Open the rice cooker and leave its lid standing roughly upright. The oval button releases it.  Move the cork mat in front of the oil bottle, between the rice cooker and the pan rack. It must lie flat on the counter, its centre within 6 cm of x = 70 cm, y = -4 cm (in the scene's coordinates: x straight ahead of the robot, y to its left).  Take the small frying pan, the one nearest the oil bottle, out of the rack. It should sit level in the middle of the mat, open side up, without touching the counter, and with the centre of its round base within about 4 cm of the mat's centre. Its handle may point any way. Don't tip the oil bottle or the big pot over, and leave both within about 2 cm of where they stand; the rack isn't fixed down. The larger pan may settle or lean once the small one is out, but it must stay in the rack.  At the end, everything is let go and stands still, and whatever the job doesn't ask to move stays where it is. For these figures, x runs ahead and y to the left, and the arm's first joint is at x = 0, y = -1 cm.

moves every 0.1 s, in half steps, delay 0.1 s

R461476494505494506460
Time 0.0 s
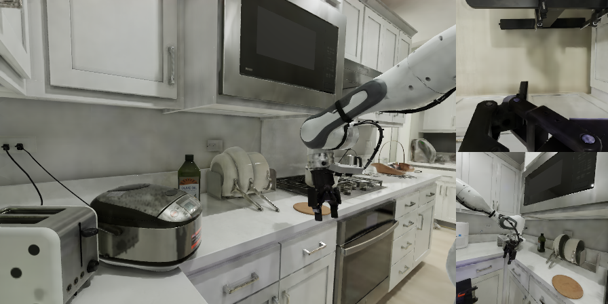C505 R583574429507596474418491443086e620469340

R422454489509488511460
R388432485514484515460
R371416482518482518460
R369410481518482520460
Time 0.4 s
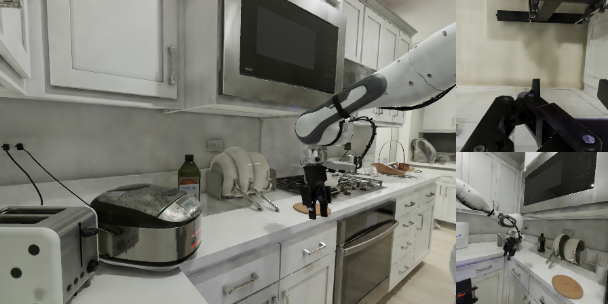C505 R573570428505597478423490437059e620469339

R371410480518484520460
R371412480518486520460
R371416482516486520465
R382426485514488519475
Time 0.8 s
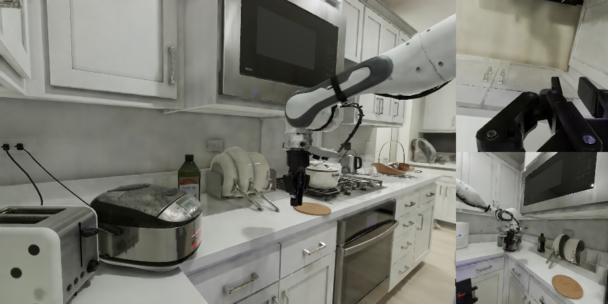C505 R551556424497599489432489427014e622469335

R396434488512490517485
R404442491512492515495
R435458495507496509500
R433460494507496509500
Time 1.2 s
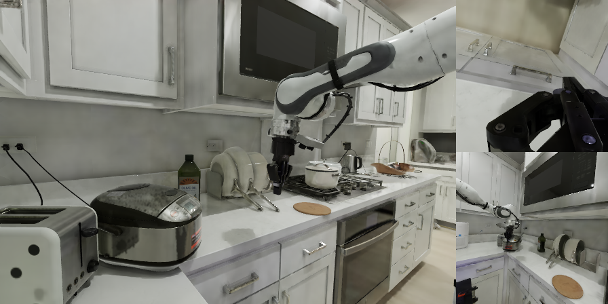C505 R538548422491599494438490422000e621469334

R427458494507494511500
R413454492510492513500
R429464496505494509500
R425464496505494509500
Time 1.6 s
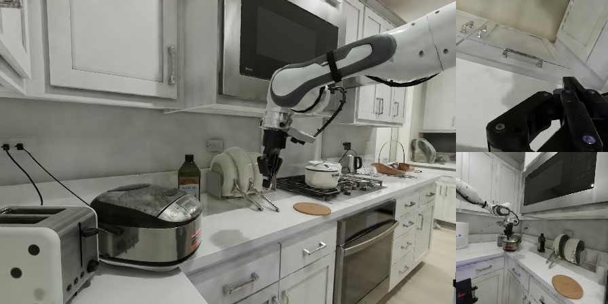C505 R529543420487599498443491419000e621469334

R419462497507494511500
R407458496508492513500
R427466496505494511500
R425466494505494511500
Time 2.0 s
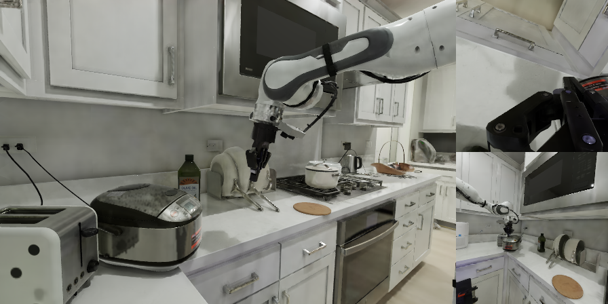C505 R519538419482598502448492415000e619469335

R419464497507494511500
R407458494508490513500
R427468494505494509500
R423466495505492509500
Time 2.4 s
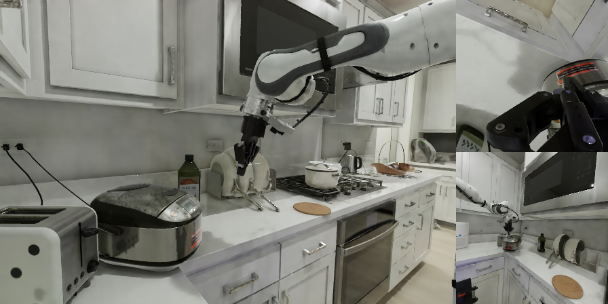C505 R509533418477597505452494412000e617469337

R417464495505492511500
R405460495508490513500
R425468496505492511500
R423468495505492511500
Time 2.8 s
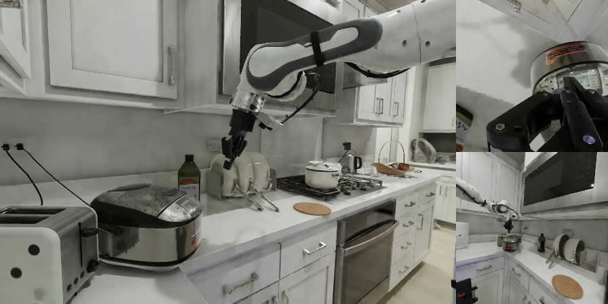C505 R498529416472596508457495410000e614469339

R417466497507492511500
R411462494507490511500
R425468496505492509500
R434472499505492507500
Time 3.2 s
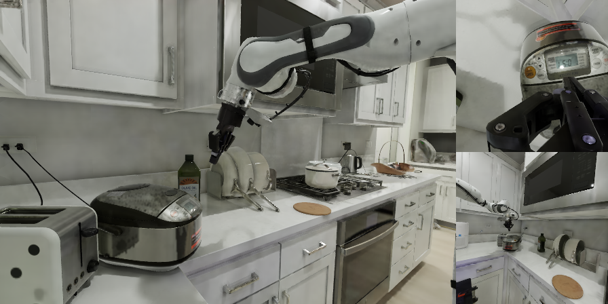C505 R488524414467594511462497408000e610469340

R442474503505494507500
R446476502505494507500
R450478502505494506500
R456480503505494506500
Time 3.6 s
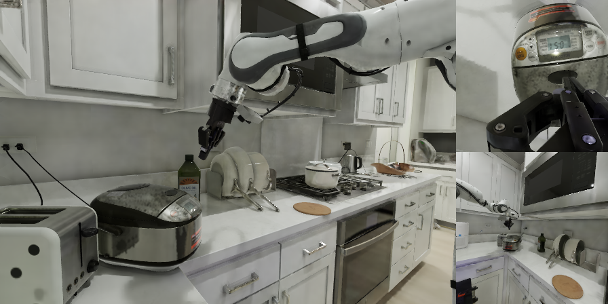C505 R481521413464592511465498406000e607469342

R462484504504494504500
R468486506504496504500
R471486507504496504500
R471486507506496503500
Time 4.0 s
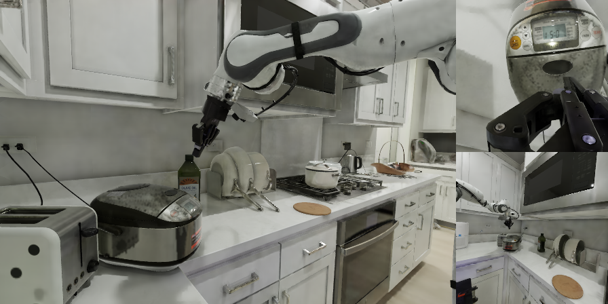C505 R476520412462592512466498406000e605470343

R473486507506494503500
R479488506504496502500
R485492508
R487494510
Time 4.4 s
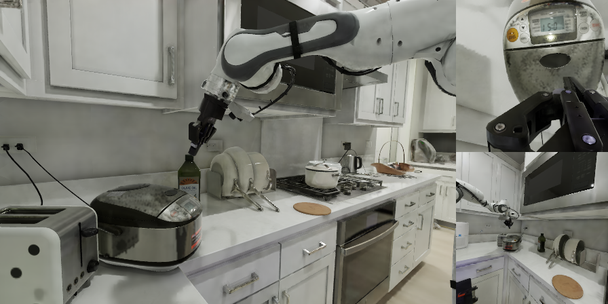C505 R474519412460591512467498406000e604470344

R491494509
R491494507
R493494507
R493496507
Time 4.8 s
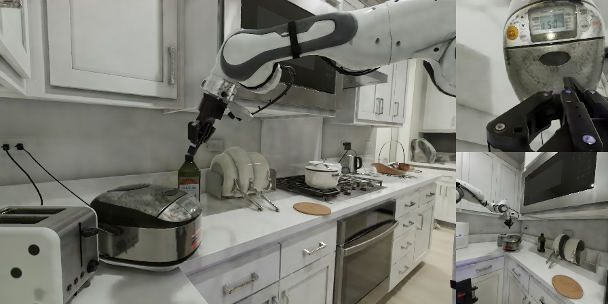C505 R473518412460591512467498405000e604470344

R497498506
R498500504
hold
hold
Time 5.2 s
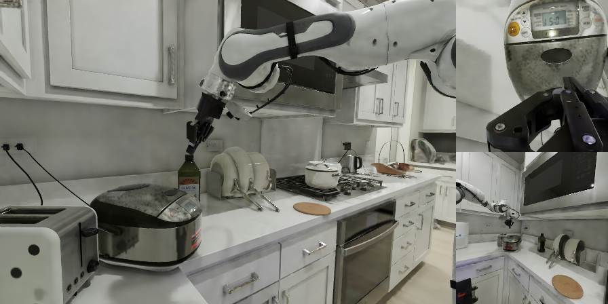C505 R472518413460591513468499405000e603470345

hold
hold
hold
hold
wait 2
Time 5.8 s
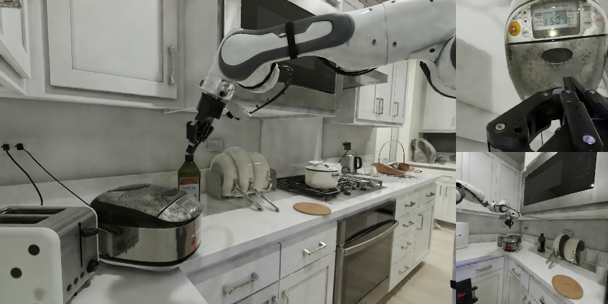C505 R472518413460591513468500405000e603470345

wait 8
R486526502500496500500
R470550505500494500500
R457572509500492500500
R443586514500492502500
R437590515500492504500
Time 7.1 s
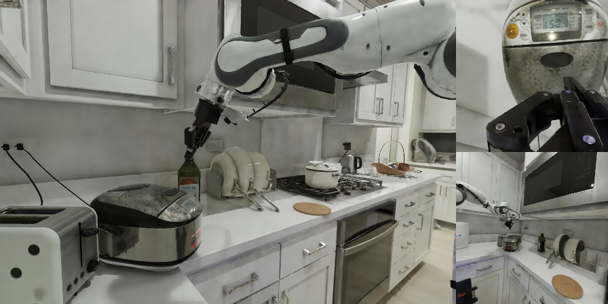C505 R470523413461591512471500404000e600471347

R435588515500492504500
R439584513500492504500
R445578510501494506500
R453564507501494506500
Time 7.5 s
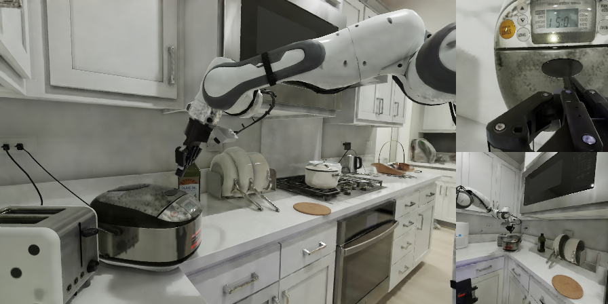C505 R463537416461592510475500403000e594473351

R464556504501496506500
R474548501
R482534498
R485530496
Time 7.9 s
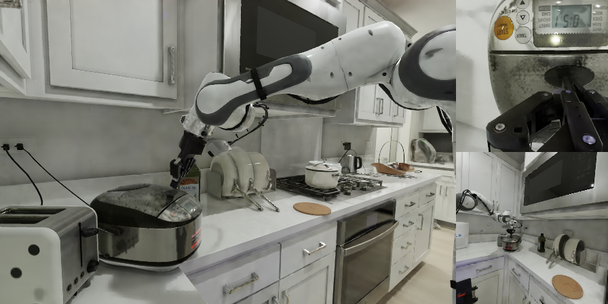C505 R459545417461592509477500403000e590475354

R489526495
R491526493
R491520495
R491522495
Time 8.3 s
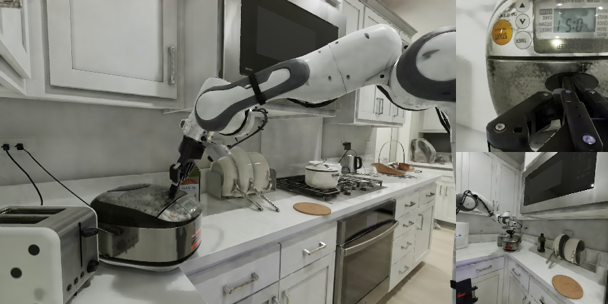C505 R459548417461592510477500403000e589475354

R491526493
R493532493
R495540493
R497544492
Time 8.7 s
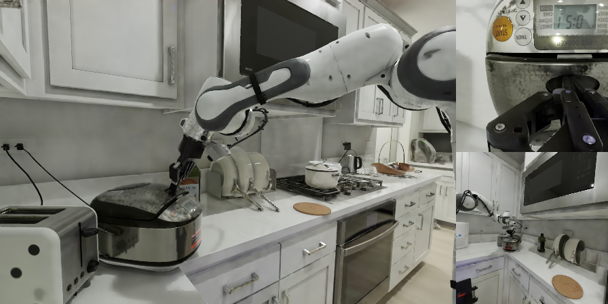C505 R459547417460591510477501403000e590475354

R497544492
R497542492
R495540493
R495540493
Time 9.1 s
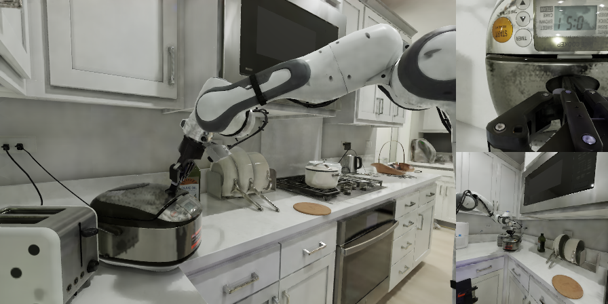C505 R459547417460591510477501403000e590475354

R495540493
R495540493
R495540493
R505510491
R513482488
R545462489
R577454487
R603468488
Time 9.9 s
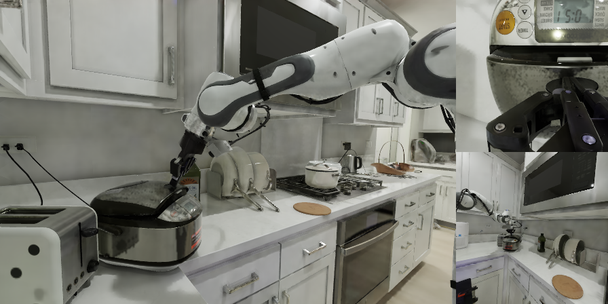C505 R460542417458590511477502403000e592474352

R616478491
R615484489
R589492486
R586494494496504502500
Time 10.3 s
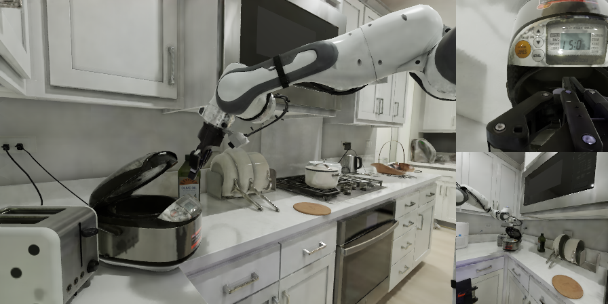C505 R474537418460591511477502403000e601471347

R587498504496508502500
R594498515496510502500
R578498511494508505500
R574502518494510505500
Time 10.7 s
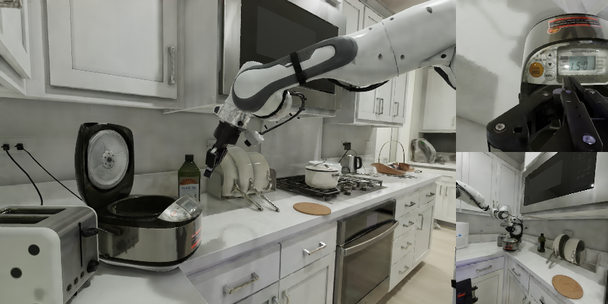C505 R486536421461591513474502403000e608469342

R575506526494514505500
R581510537494518505500
R566510531496516504500
R566510533496516504500
